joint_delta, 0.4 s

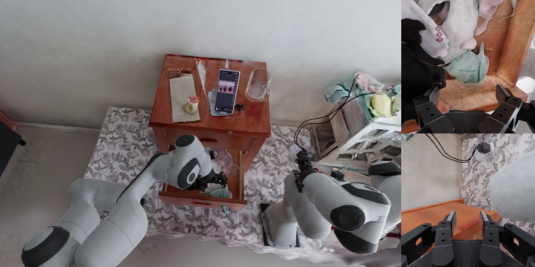R joints 104 -95 13 -160 -33 57 133, 115 -348 338, 67 -4 -75, -74 4 -67, 35. L joints -7 -52 -59 -149 -73 107 -71, 68 -42 168, -24 -36 -90, 5 -93 36, 85. Camera -192 24 1133, 48 0 -88, 4 -100 2

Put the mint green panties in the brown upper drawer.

R500500500500500500500501 L499499501497489519520500
